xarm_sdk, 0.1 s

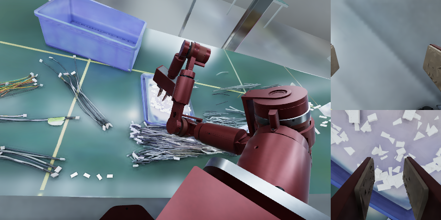R 462 -564 83, 1 -2 -100, -100 -1 -1, 25. L 517 407 -151, 52 0 -85, -1 -100 -1, 74. Base. Head -52 62. Camera 249 -56 654, 20 -61 -77, -72 -62 31
right.set_servo_cartesian([461.8, -564.2, 82.5, -179.4, -1.4, -89.2])
right.set_gripper_position(288)
left.set_servo_cartesian([517.5, 407.3, -151.0, -179.5, -31.5, -0.6])
left.set_gripper_position(850)
base.move(0.0, 0.0, 0.0)
head.move(-52.1, 62.0)

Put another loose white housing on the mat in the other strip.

right.set_servo_cartesian([447.2, -602.5, 81.6, -179.5, -0.1, -103.5])
right.set_gripper_position(272)
left.set_servo_cartesian([517.6, 407.3, -151.0, -179.4, -31.4, -0.6])
head.move(-51.9, 61.9)
